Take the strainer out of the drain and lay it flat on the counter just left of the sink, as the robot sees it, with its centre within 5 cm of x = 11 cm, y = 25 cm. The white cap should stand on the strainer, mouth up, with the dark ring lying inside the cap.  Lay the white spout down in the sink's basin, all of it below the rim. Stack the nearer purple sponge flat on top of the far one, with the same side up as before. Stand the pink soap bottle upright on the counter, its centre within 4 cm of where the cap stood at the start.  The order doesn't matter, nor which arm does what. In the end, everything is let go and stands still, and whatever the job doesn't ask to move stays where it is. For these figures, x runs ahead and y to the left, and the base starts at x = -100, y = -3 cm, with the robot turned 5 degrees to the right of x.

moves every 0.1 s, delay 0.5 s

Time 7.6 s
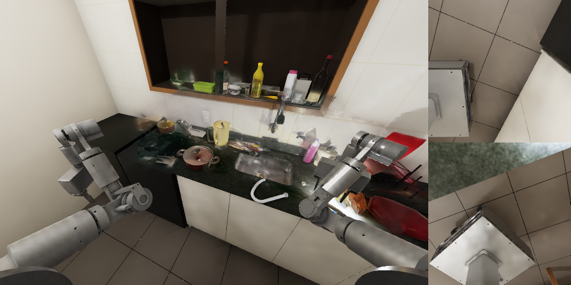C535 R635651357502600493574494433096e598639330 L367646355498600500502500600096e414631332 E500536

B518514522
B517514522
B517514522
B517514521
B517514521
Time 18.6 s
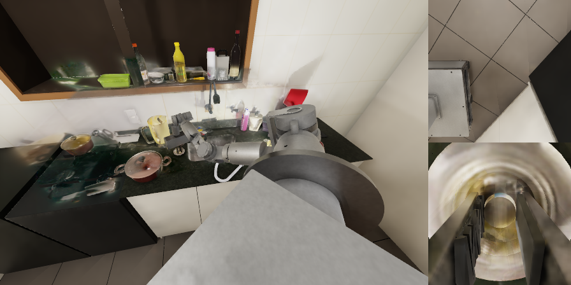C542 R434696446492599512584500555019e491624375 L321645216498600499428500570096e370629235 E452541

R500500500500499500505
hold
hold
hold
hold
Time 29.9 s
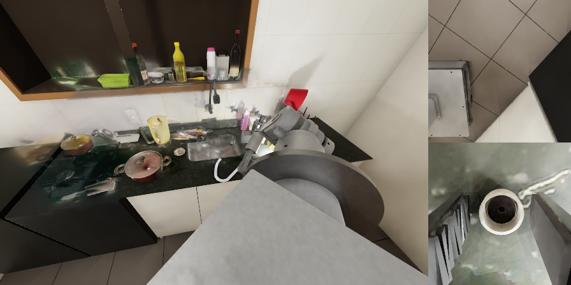C542 R569698454500599514600500497035e544660377 L321645216498600499428500570096e370629235 E452541

R500500501500500500492
R500500500500500500492
R500499500500500500492
R500499500500500500492
R500500500500500500492
R500500500500500500495
R500500500500500500495
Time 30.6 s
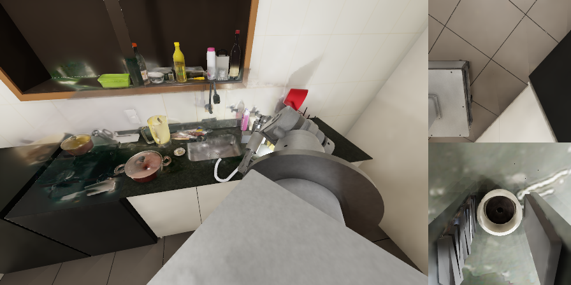C542 R570698454500599514600500497026e544660377 L321645216498600499428500570096e370629235 E452541

R499487500500500500506
R498474500
R484472499500498500500
R471474496500496500500
R456483494501494500500
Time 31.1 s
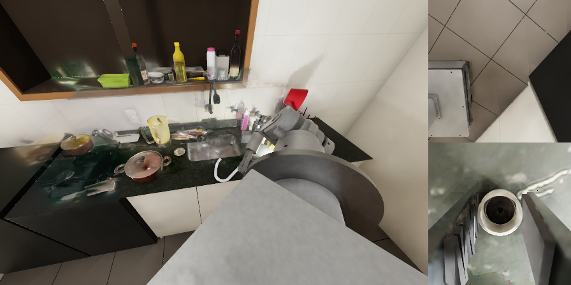C542 R570698454500599514600500497024e544660378 L321645216498600499428500570096e370629235 E452541

R445492492501492500500
R440496490500492500500e478499485
R440496490500492500500e479498486
R440496491500491500500
R439496491500492500500
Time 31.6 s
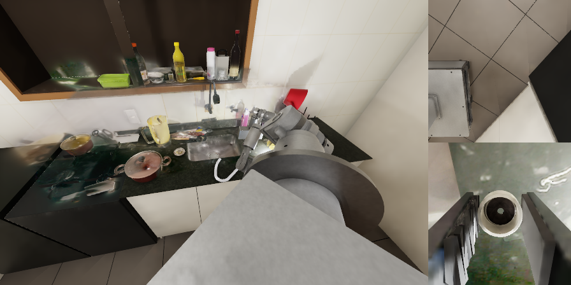C542 R560686453499599514600500502024e540657380 L321645216498600499428500570096e370629235 E452541

R439497492500492500500
R439497493500492501500
R439498495500492501500
R439499496500492500500
R439499497500492500500
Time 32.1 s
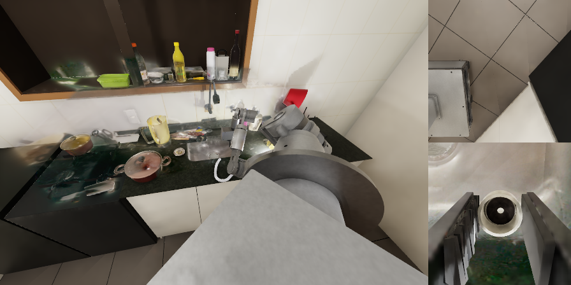C542 R529684448498599514599500517024e527656373 L321645216498600499428500570096e370629235 E452541

R439500498500492500500
R439501499500492500500
R439501500499492500500
R439501501499492500500
R440501501500492500500
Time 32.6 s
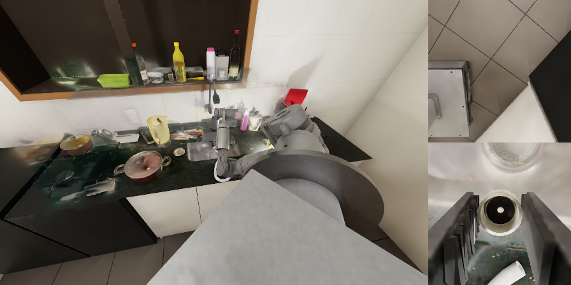C542 R496683445495599514595500531024e512649368 L321645216498600499428500570096e370629235 E452541

R440502501500492501500
R440502501500492501500
R450503501500493500500
R459505500500494500500
R472511498
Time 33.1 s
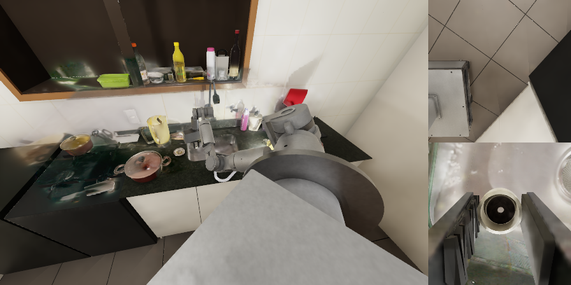C542 R464684446494599512589500545024e500639369 L321645216498600499428500570096e370629235 E452541

R481515496
R491509497
R498501499
hold
hold
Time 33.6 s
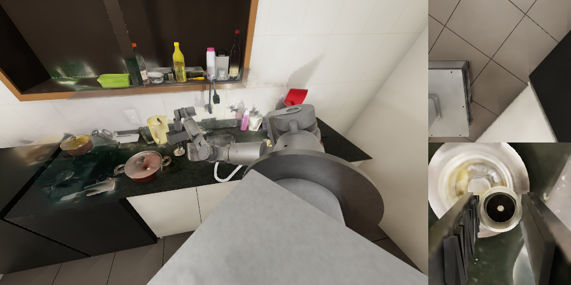C542 R437687446492599512583500555024e492627374 L321645216498600499428500570096e370629235 E452541

R500504500
R501509500
R501509499
R500507499
R500503500
hold
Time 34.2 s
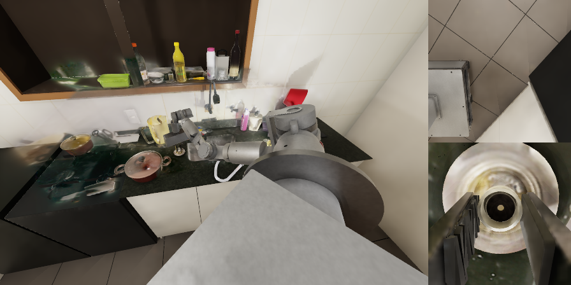C542 R434691445492599512583500556024e492625375 L321645216498600499428500570096e370629235 E452541

hold
hold
R500500500500500500519
R500500500500500500519
R500500500500500500506
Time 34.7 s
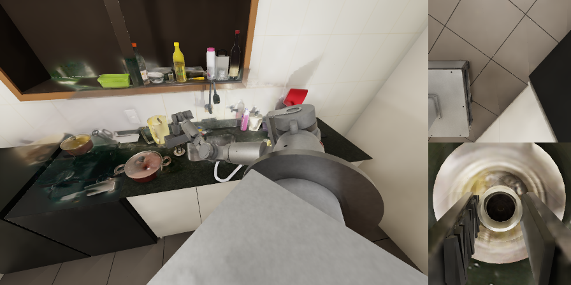C542 R434694445492599512583500556024e492626375 L321645216498600499428500570096e370629235 E452541

hold
hold
hold
hold
hold
hold
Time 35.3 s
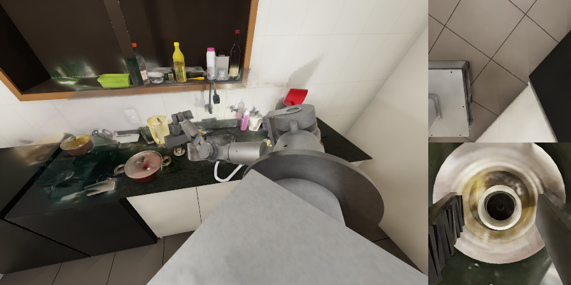C542 R434694445492599512583500556043e492627375 L321645216498600499428500570096e370629235 E452541

hold
R501488499
R502475498
R516476487
R530481475499500499500
R538492466
R542499464499501499500
R545503462
R544503463499500499500
R544502463
R545502463498500499500
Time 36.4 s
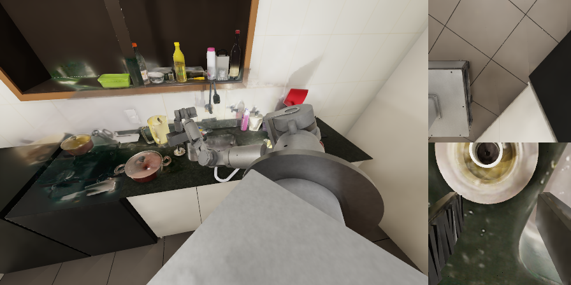C542 R443684438493599511583500555043e493632366 L321645216498600499428500570096e370629235 E452541

R545502463
R544502463499500499500
R544502463499500498500
R545502463499500499500
R542502465499500499500
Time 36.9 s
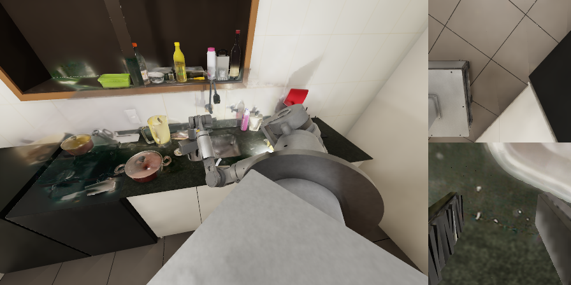C542 R467684418494599508584500555043e503647348 L321645216498600499428500570096e370629235 E452541

R539502468498501499500e533517485
R530501476e566531529
R523501484
R517502496501499497500
R508501502501499497500e509502508
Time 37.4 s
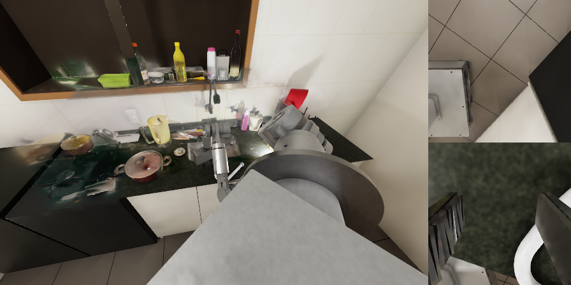C542 R491685398496600506584500554043e518658337 L321645216498600499428500570096e370629235 E452541

Re496499495
hold
hold
hold
R502509498
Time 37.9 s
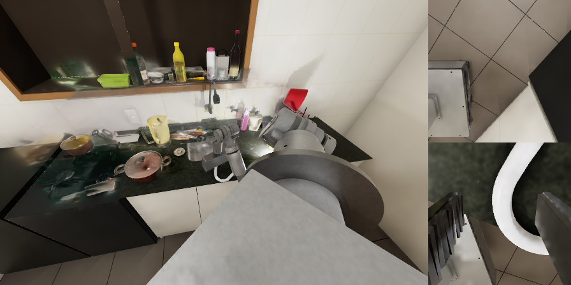C542 R503686389497600504584500554042e544669349 L321645216498600499428500570096e370629235 E452541

R504518495
R504521495
R502520497
R501518498
R501518498e516502495
R501510499e512502499
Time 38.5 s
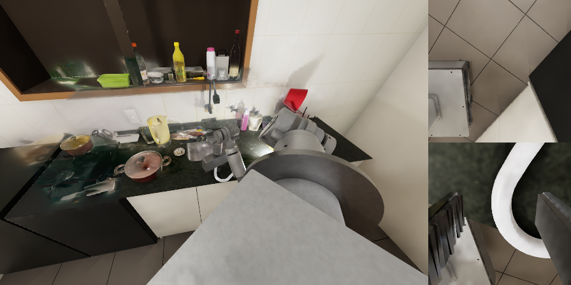C542 R503688388497600505584500554042e545669346 L321645216498600499428500570096e370629235 E452541

R502502500
hold
hold
R500500500500500500494
R500500500500500500494
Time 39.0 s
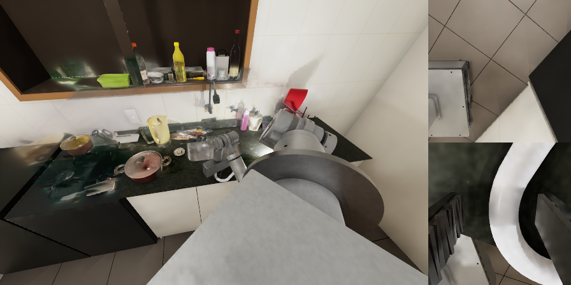C542 R503698387497600504584500554042e552670341 L321645216498600499428500570096e370629235 E452541

R500500500500500500488
R500500500500500500488
R500500500500500500488
R500500500500500500488
R500500500500500500488
R500500500500500500489
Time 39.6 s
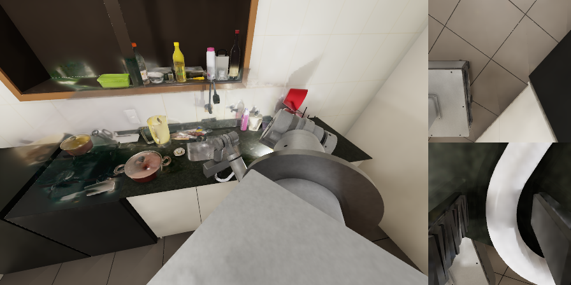C542 R504698387497600504584500554034e552671341 L321645216498600499428500570096e370629235 E452541

R500500500500500500490
R500500500500500500494
R500500500500500500494
R498487503500500500494
R497474506500500500504
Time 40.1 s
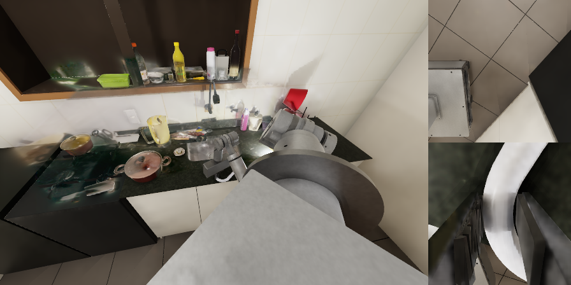C542 R504698387497600504584500554019e552671341 L321645216498600499428500570096e370629235 E452541

R487478525501505501500
R479487541501511501500
R474493551500513500500
R471497557500513500500
R470498558500513501500
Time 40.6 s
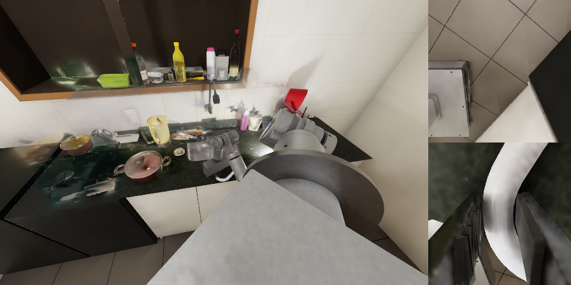C542 R503694387498600504584500554019e549670344 L321645216498600499428500570096e370629235 E452541

R470498558500513501500
R471498557500513500500
R471497557500514500500
R472504555500513500500
R473510552500512501500
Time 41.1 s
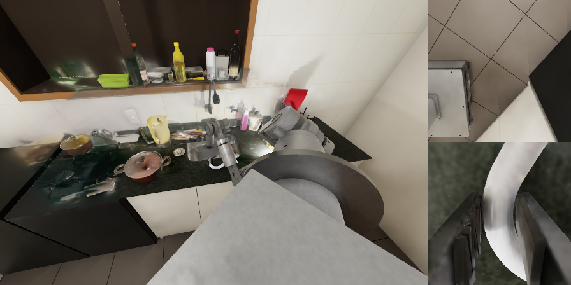C542 R491690412498600505593500536019e533663360 L321645216498600499428500570096e370629235 E452541

R483526533500507501500
R493541516
R498548508
R498548506
R499538503e501500500
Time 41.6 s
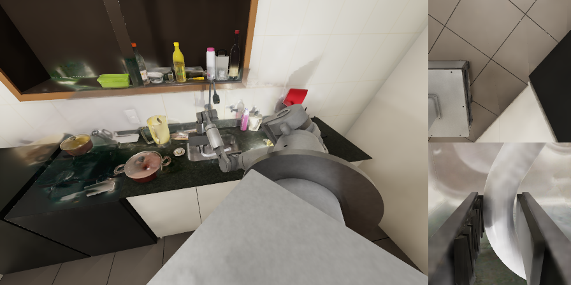C542 R476692442499600506599500512019e518650376 L321645216498600499428500570096e370629234 E452541

R500528501e499499500
R499520500
R500515500
R501507500
hold
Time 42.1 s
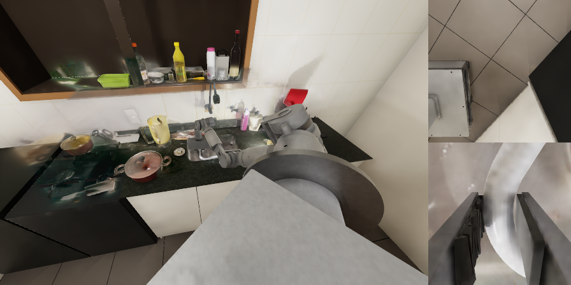C542 R472713451499600506600501508019e518648380 L321645216498600499428500570096e370629234 E452541

hold
hold
hold
R500500500500500500525
R500500500500500500525
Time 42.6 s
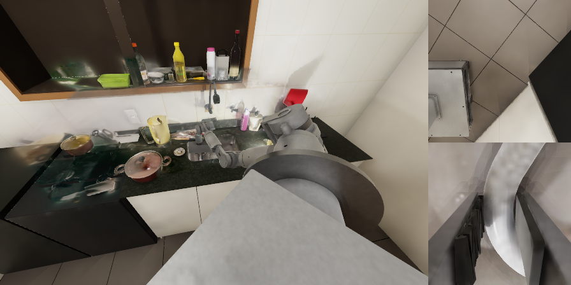C542 R472722451499600506600501508018e518648380 L321645216498600499428500570096e370629234 E452541

R500500500500500500508
hold
hold
hold
hold
hold
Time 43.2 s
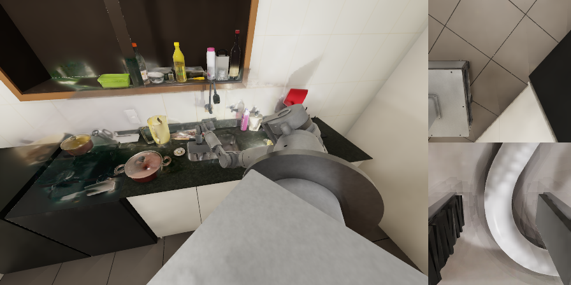C542 R472722451499600506600501508043e518648380 L321645216498600499428500570096e370629234 E452541

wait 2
R500486498500500500540
R501473496500500500540
R506458493500500500529
R511448490500500500513
R524450488502502500500
R536455487503504500500
R547465487503505500500
R553472488503505500500
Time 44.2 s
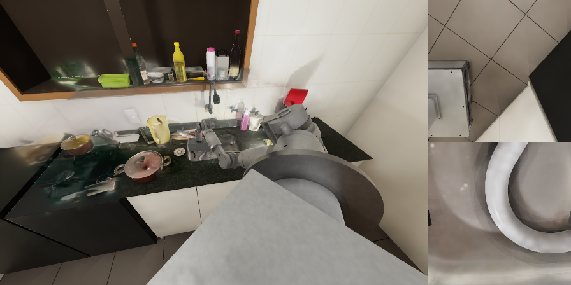C542 R473713450499600505600500508087e518649379 L321645216498600499428500570096e370629234 E452541

R557477494503503500500e526514497
R559479500504501500500e529511502
R559483509505496501500
R559487516506491501500
R560489521506490501500
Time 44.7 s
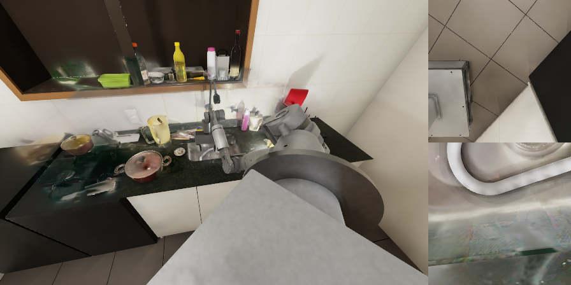C542 R491690443499600508600500502095e524654375 L321645216498600499428500570096e370629234 E452541

R560491523506491501500
R559491524506491501500
R559491524506491501500
R559491524506491502500
R559491524506490502500
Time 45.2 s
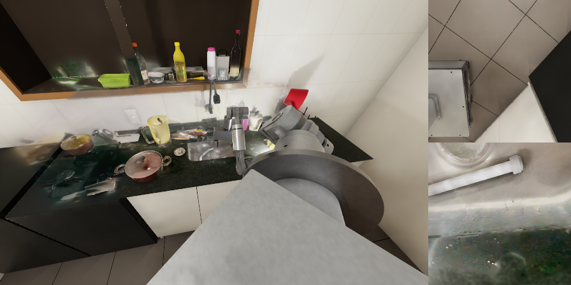C542 R522680446496598517600502509095e543660378 L321645216498600499428500570096e370629235 E452541

R559491524506491501500
R559491523506491501500
R559491522506490501500
R560491521506491501500
R560491518506491501500
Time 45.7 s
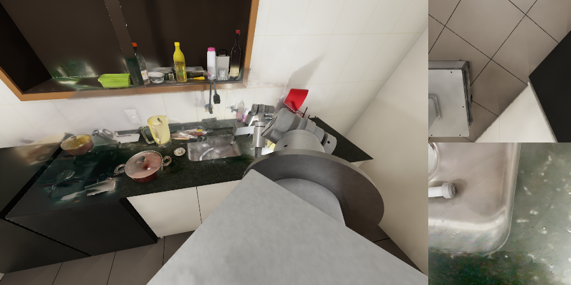C542 R553676459489596527596503528095e568660383 L321645216498600499428500570096e370629235 E452541

R560491515506490502500
R556492511513494507500
R552492508519498512500
R552494502520498514500
R552493500520498514500
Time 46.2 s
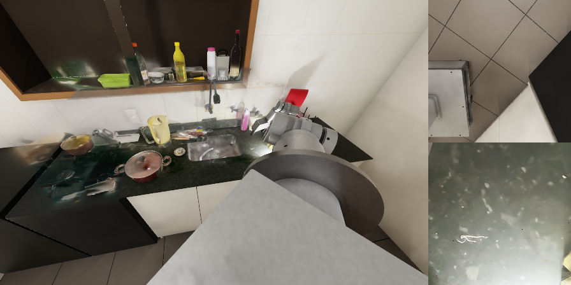C542 R584671471481592535589501546095e588656386 L321645216498600499428500570096e370629235 E452541

R552493499520499514500e509498499
R552493498521499513500e514493503
R542493498517499511500
R533495498512499509500
R518497499506499504500
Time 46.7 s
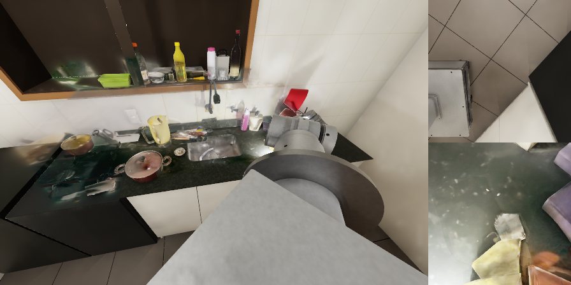C542 R613666476461572558583501555095e599655382 L321645216498600499428500570096e370629235 E452541

R505499500
hold
hold
hold
R504509506498500498500
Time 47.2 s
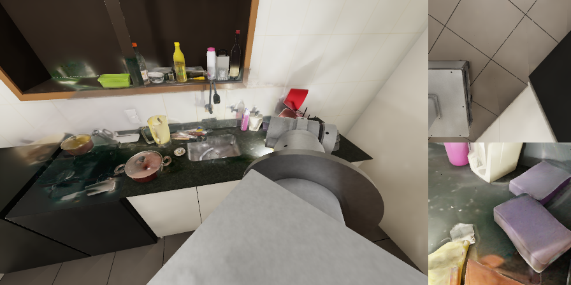C542 R635663475448543574582500557095e606652382 L321645216498600499428500570096e370629235 E452541

R509518512495500497500
R513526517492500495500
R516532521491500493500
R516533522491500493500
R514532522491500494500
R506526517493498496500
R499519513496496497500
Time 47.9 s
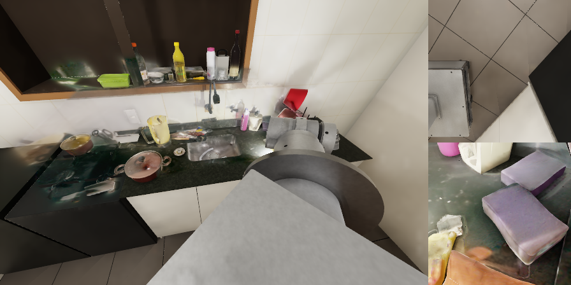C542 R638669479450548572582500557095e610649383 L321645216498600499428500570096e370629235 E452541

R495517511499494499500
R492515510500493500500
R491514509500493500500
R490513508500493500500
R494506505500496500500
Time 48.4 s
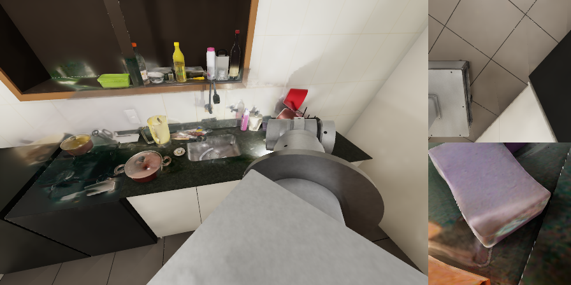C542 R644685489454563563581500559095e618640389 L321645216498600499428500570096e370629235 E452541

R499500502
hold
hold
hold
R500500500500500500495
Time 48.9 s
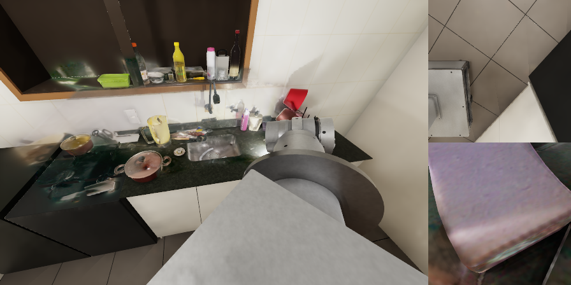C542 R640693494448564557573500568095e624630393 L321645216498600499428500570096e370629235 E452541

R500500500500500500495
R500500500500500500492
R500500500500500500492
R500500500500500500492
R500500500500500500492
R500500500500500500492
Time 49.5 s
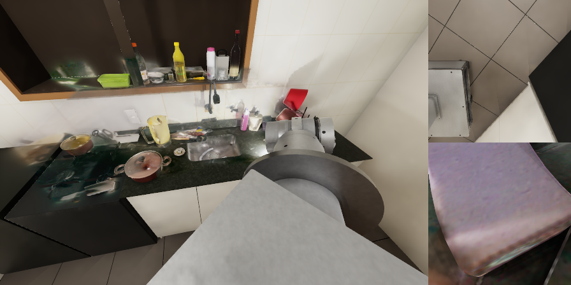C542 R640693494447564556573500568092e625629394 L321645216498600499428500570096e370629235 E452541

R500500500500500500492
R500500500500500500492
R500500500500500500492
R500500500500500500492
R500499500500500500495
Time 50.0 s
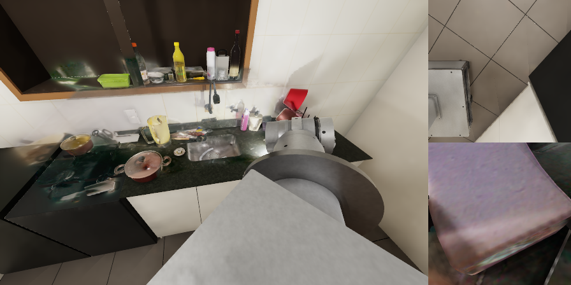C542 R640693494447564556573500568078e625629394 L321645216498600499428500570096e370629235 E452541

R500499500500500500495
R496490495500500500506
R492479491
R489481494500504500500
R488484498500507500500
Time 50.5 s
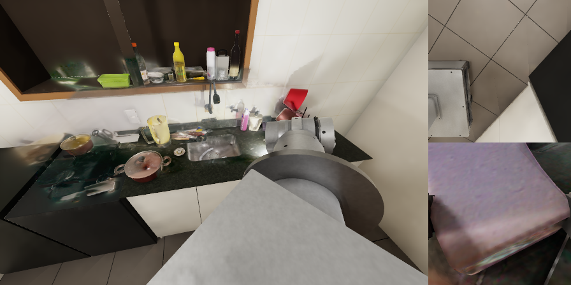C542 R640693494447564556573500568072e624630394 L321645216498600499428500570096e370629235 E452541

R488490502500514500500
R489495505501522500500
R486500507501524500500
R485501508501524500500
R485500509501524501500
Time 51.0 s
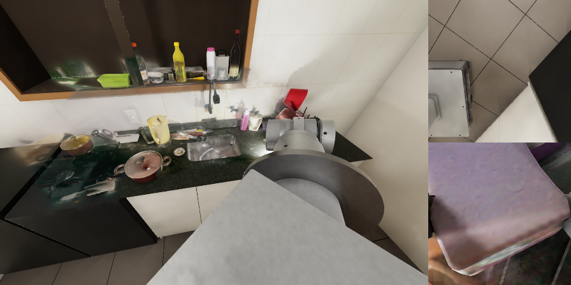C542 R637686492450564558576500565072e616639391 L321645216498600499428500570096e370629235 E452541

R484500508501523501500
R484500508501523500500
R484500509501524500500e436503504
R485500510501524501500e435496509
R485499510501524501500
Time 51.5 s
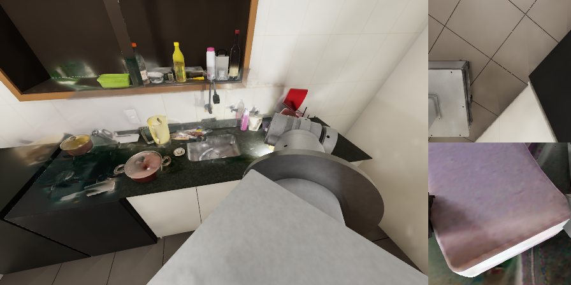C542 R632684495479563574596499528072e590655386 L321645216498600499428500570096e370629235 E452541

R488499510501523501500
R489499511502523501500
R491499520501514501500
R491499528500505501500
R500498531
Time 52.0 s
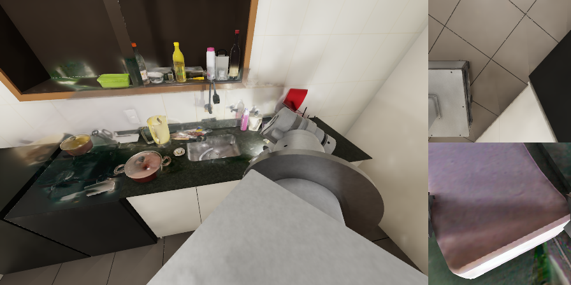C542 R626684500515562577598499482073e560657387 L321645216498600499428500570096e370629234 E452541

R503499531
R504502520
R502506510
R500504504
hold
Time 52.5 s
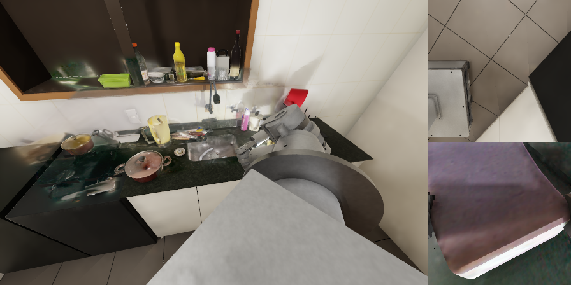C542 R621682513535562571590499457073e540646399 L320643218498600499428500570096e368627237 E452541

hold
hold
R500500500500500500520
R500500500500500500520
R500499500500500500507
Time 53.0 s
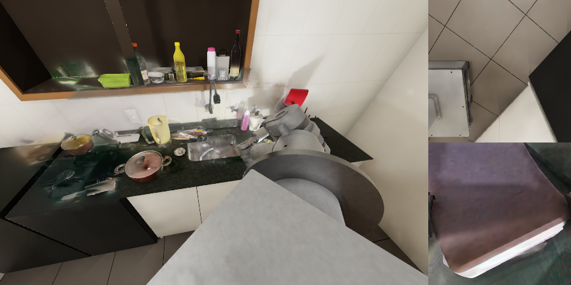C542 R622684520534562571590500456072e543643404 L319643218498600499428500570096e368627237 E452541

hold
hold
hold
hold
hold
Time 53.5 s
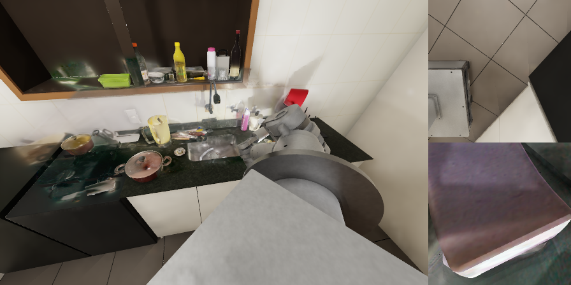C542 R622684520534562571590500456092e543643404 L320643218498600499428500570096e368627237 E452541

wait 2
R495496489
R490492479
R484488472
R480486469
R472482473501495500500
R466478477502490500500
R459474483503487499500
R452471488503484499500
R449472492503482499500e504513479
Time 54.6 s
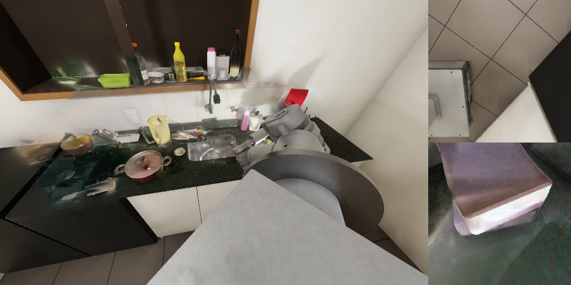C542 R619682508535562571590500456092e538647395 L321645216498600499428500570096e370629234 E452541

R449474495503483499500e507512482
R449479499502484499500
R449482502503484499500
R460487503502487499500
R470492504501490499500
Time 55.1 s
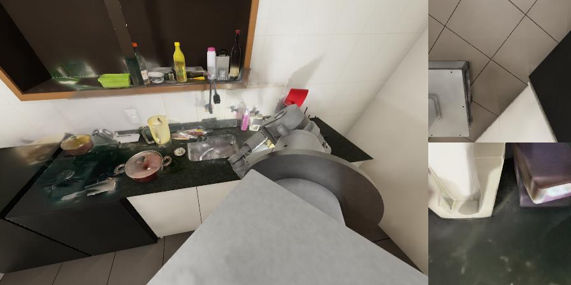C542 R596668499517558579598501478092e531653383 L321645216498600499428500570096e370629234 E452541

R485495503501495500500e506503498
R497499500e505503497
hold
hold
hold
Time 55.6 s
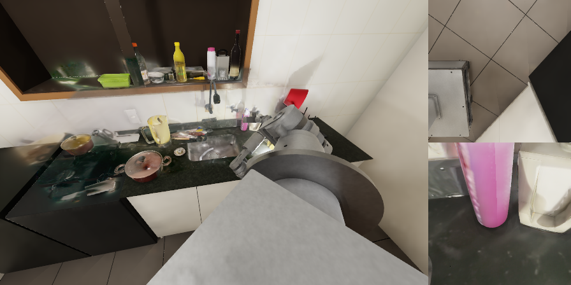C542 R572659499495555584600500505092e533656378 L321645216498600499428500570096e370629234 E452541

R498503514499502499500
R498507528498504499500
R497507534498504500500
R497506536498504501500
R498504531
R499502525
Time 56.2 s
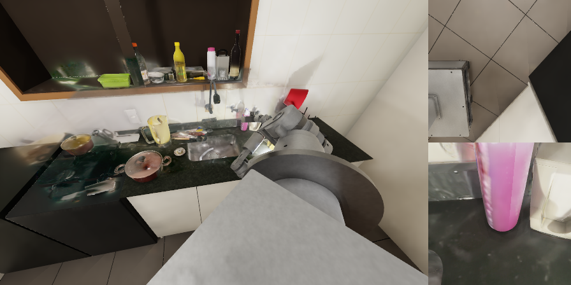C542 R570659500494555584600500507092e534656379 L321645216498600499428500570096e370629234 E452541

R500502522
R500502522
R500501513
R500499503
hold
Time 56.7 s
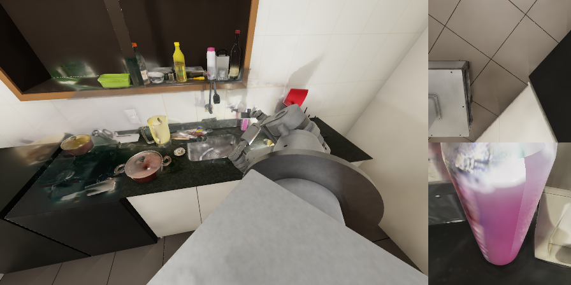C542 R568662517499557582600500502092e532650389 L321645216498600499428500570096e370629234 E452541

hold
R500500500500501500494
R500500500500501500494
R500500500500500500488
R500500500500500500488
